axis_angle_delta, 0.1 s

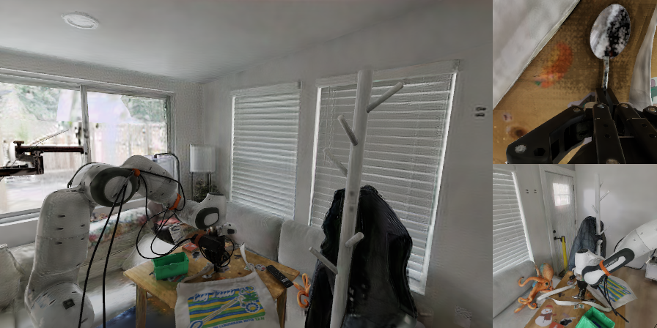R 561 50 13, 1 0 -100, -21 98 0, 6. Camera -71 -740 629, 70 70 -14, 71 -71 4

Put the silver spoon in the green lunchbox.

position: -0.5 0.1 0.1; rotation: -0.51 0.86 -0.04 0.4; gripper: 0.0
